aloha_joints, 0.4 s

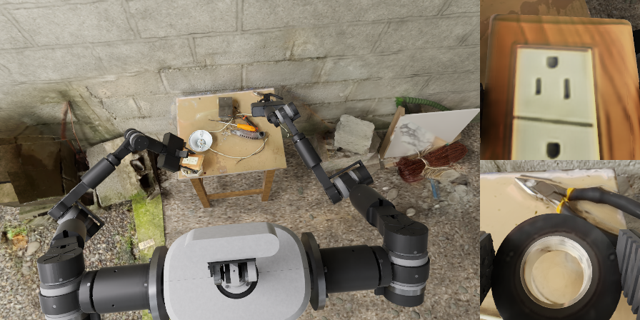R joints -55 88 63 -66 -3 56 29, 759 -178 69, 71 1 -70, 0 -100 -1, 57. L joints -119 -69 143 -90 -68 68 61, 503 171 66, -10 -64 -76, -98 21 -4, 69. Camera -30 -16 1351, 37 -2 -93, -8 -100 -1
[-2.084, -1.202, 2.497, -1.568, -1.193, 1.191, 1.068, 0.87, -0.955, 1.542, 1.105, -1.146, -0.059, 0.973, 0.502, 0.71]

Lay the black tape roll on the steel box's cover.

[-2.078, -1.206, 2.497, -1.556, -1.191, 1.184, 1.079, 0.68, -0.893, 1.593, 1.064, -1.101, 0.026, 0.958, 0.380, 0.49]
